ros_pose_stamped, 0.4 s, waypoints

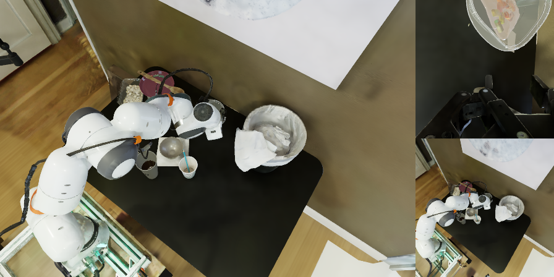R 733 -97 186, 45 6 -89, 89 0 45, 49. Camera 164 -451 1291, 38 28 -88, 63 -78 2
pose: {position: {x: 0.7326, y: -0.0973, z: 0.1859}, orientation: {x: 0.681, y: 0.694, z: 0.184, w: 0.145}}
gripper: {position: 0.0493}

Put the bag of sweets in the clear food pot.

pose: {position: {x: 0.7700, y: -0.1072, z: 0.1070}, orientation: {x: 0.761, y: 0.626, z: 0.149, w: 0.083}}
gripper: {position: 0.0502}
